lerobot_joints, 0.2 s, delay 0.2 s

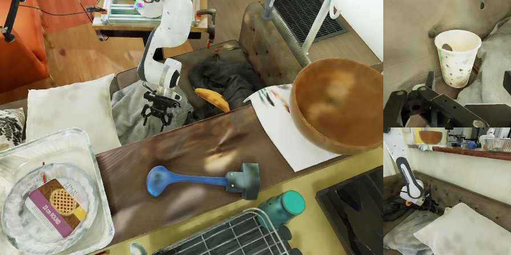R joints 31 66 -18 -108 -140 143 7, 584 17 117, 73 -32 -60, -35 -93 7, 87. Camera 1198 242 1370, -45 -2 -89, -2 100 -2
{"j1.pos": 31.0, "j2.pos": 65.6, "j3.pos": -17.7, "j4.pos": -107.8, "j5.pos": -140.1, "j6.pos": 142.5, "j7.pos": 7.3, "grip.pos": 100}

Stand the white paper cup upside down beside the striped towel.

{"j1.pos": 28.6, "j2.pos": 71.8, "j3.pos": -18.0, "j4.pos": -98.9, "j5.pos": -139.2, "j6.pos": 145.2, "j7.pos": 5.6, "grip.pos": 100}
